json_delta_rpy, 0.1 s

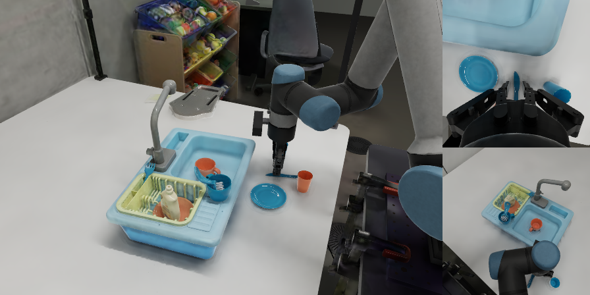R 418 -203 38, 0 0 -100, 26 -97 0, 32. Camera 282 541 642, 31 -75 -59, -92 -39 0

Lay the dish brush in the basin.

{"arm": {"position": {"x": 0.0, "y": -0.1, "z": 6.1}, "grip": 0.59}}
